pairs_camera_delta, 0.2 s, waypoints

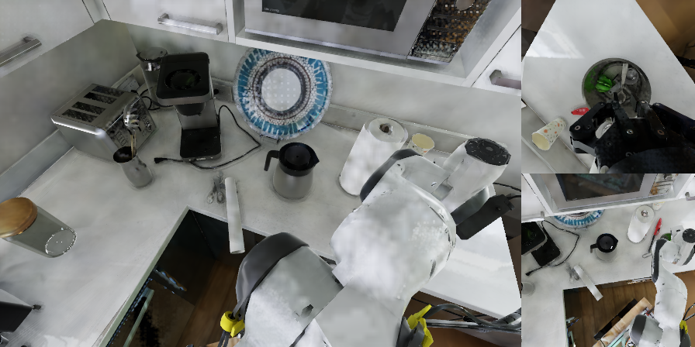R 494 131 730, 22 51 83, -86 50 -8, 30. Camera 815, 0 -59 -81

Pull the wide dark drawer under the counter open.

position x=-20 y=+40 z=-29 rotation rx=+11.5 ry=+5.3 rz=+19.5 grip=-1
